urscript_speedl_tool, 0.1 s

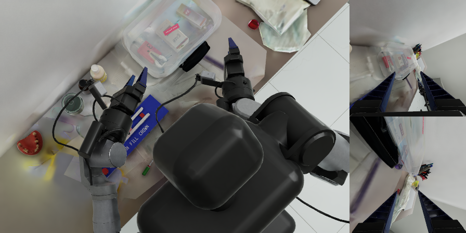R 174 1320 482, -13 44 89, -8 -90 43, 58. L -107 1238 369, 28 29 92, 57 -82 9, 71. Camera 1439, 0 98 19, 100 0 0

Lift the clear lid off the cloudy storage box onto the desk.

speedl(in_tool([-0.036, 0.007, 0.042, -0.16, -0.11, -0.40]), a=5) # right
rq_move(120) # right
speedl(in_tool([0.016, -0.034, 0.145, -0.22, -0.29, -0.23]), a=5) # left
rq_move(81) # left
